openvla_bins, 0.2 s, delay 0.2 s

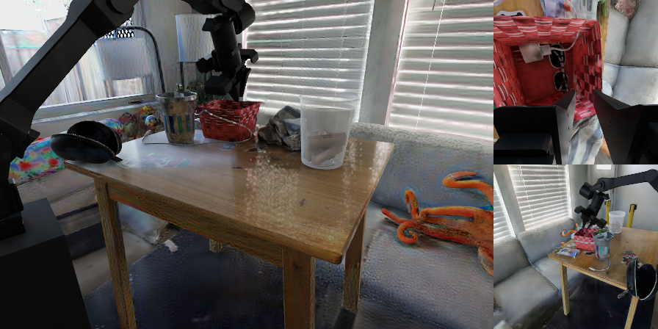R -22 -187 793, 19 70 69, 46 -68 56, 21. Camera 229, -1 -93 -37

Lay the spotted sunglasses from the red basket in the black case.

130 140 136 126 124 126 35
